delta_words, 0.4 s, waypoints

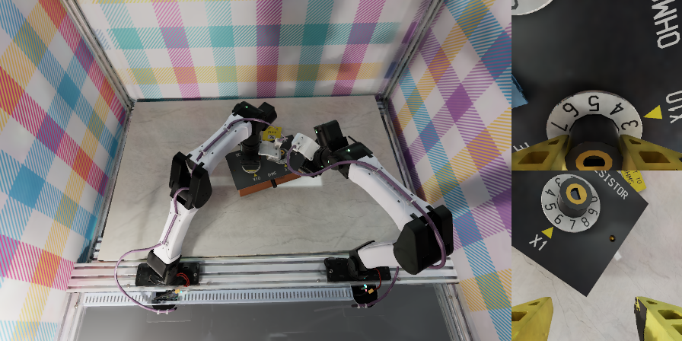R 170 785 492, -25 83 51, 52 -33 79, 56. L -22 836 510, -1 100 0, -1 0 -100, 32. Camera 959, -1 87 49, 100 1 0

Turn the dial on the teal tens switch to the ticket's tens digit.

R right 0 open 1 L tipaway 0 open 24
